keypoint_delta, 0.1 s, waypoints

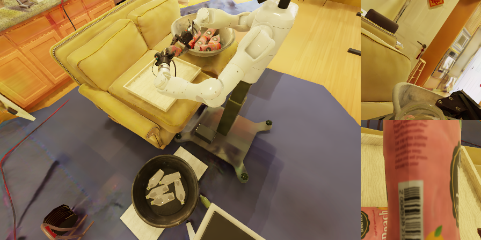R -52 734 1024, -68 52 -52, -71 -27 66, 76. L -108 661 943, 0 -6 100, 84 -55 -3, 29. Camera 1127, -2 85 52, 100 2 0

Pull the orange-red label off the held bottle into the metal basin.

R499500500490496510510503492 L500500500492506501509495500
